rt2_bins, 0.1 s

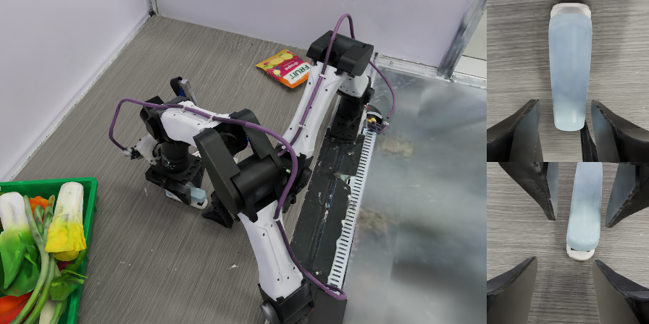R 244 115 40, 94 6 -34, 6 -100 0, 50. L 302 104 49, 11 2 -99, -5 -100 -3, 44. Camera 4 561 868, 20 -57 -80, -94 -34 0

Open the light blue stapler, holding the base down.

0 130 129 127 128 128 126 110 128 128 126 128 129 128 124
